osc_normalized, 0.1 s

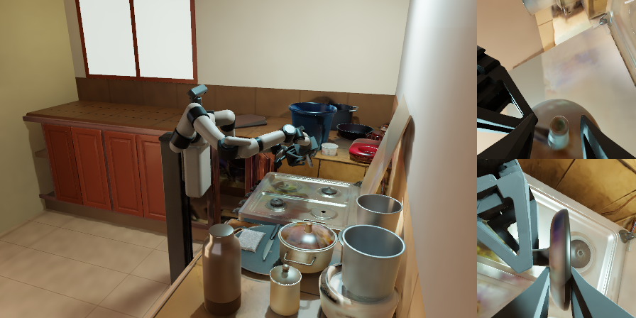R 582 55 223, 9 67 -74, 91 24 33, 17. L 554 71 183, 65 -76 0, 27 24 -93, 40. Base. Camera 653 -1643 807, -23 91 -34, 97 24 0

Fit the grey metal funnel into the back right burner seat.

[0.000, 0.000, 0.000, 0.000, 0.000, 0.000, 1.00, -0.030, 0.016, 0.019, -0.005, -0.012, -0.001, 0.09, 0.000, 0.000, 0.000]
